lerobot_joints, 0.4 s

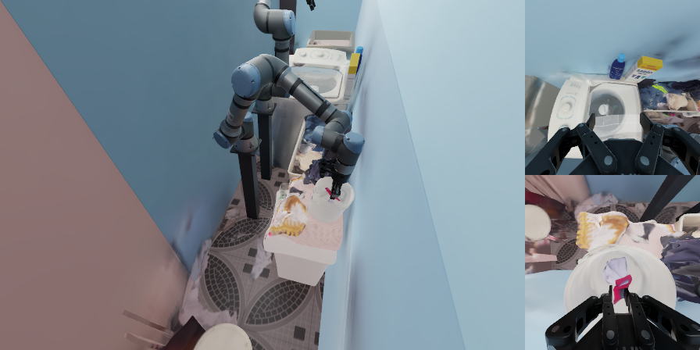R joints -111 -118 -87 -68 87 159, 544 -602 882, -7 -4 -100, 0 100 -4, 25. L joints -1 -82 -65 -124 62 90, 266 589 1343, 47 -2 -88, -2 -100 1, 88. Camera 440 -1329 1738, -20 66 -73, 97 26 -4
{"right_j1.pos": -111.2, "right_j2.pos": -118.2, "right_j3.pos": -86.5, "right_j4.pos": -68.2, "right_j5.pos": 86.7, "right_j6.pos": 158.6, "right_grip.pos": 29, "left_j1.pos": -0.9, "left_j2.pos": -81.9, "left_j3.pos": -64.5, "left_j4.pos": -124.3, "left_j5.pos": 62.1, "left_j6.pos": 89.7, "left_grip.pos": 100}

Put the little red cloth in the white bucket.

{"right_j1.pos": -111.5, "right_j2.pos": -120.9, "right_j3.pos": -91.9, "right_j4.pos": -60.3, "right_j5.pos": 86.7, "right_j6.pos": 158.2, "right_grip.pos": 0, "left_j1.pos": -0.9, "left_j2.pos": -81.9, "left_j3.pos": -64.5, "left_j4.pos": -124.3, "left_j5.pos": 62.1, "left_j6.pos": 89.7, "left_grip.pos": 100}
